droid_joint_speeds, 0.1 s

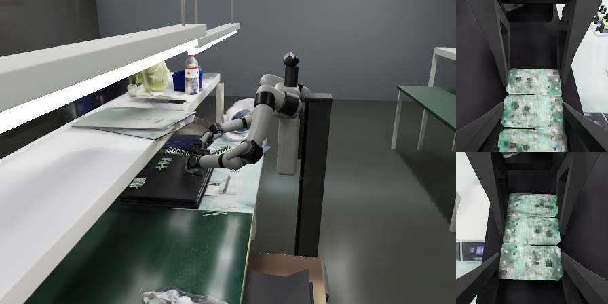R joints -13 41 -32 -105 5 11 -59, 431 -24 76, 1 81 -59, 100 -1 0, 53. L joints -19 42 -40 -95 14 1 -56, 433 19 75, -2 -85 -53, -100 2 1, 53. Camera 30 1851 855, 12 -93 -34, -99 -13 0

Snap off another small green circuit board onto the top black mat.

[-0.28, 0.06, -0.28, -0.27, -0.27, 0.63, 0.08, 0.86, 0.00, 0.00, 0.00, 0.00, 0.00, 0.00, 0.00, 0.86]
